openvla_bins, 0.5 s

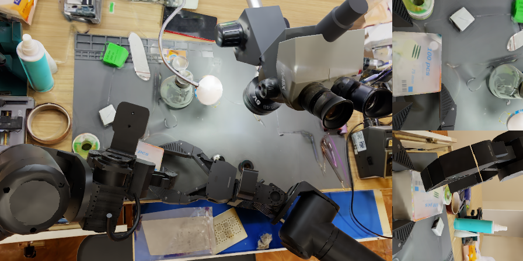R -90 78 705, -97 -22 9, 24 -91 34, 76. L -124 71 674, -9 0 100, 96 29 8, 108. Camera 719, 26 -27 -93

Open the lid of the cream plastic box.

126 129 132 127 132 126 152 128 128 128 128 128 128 255
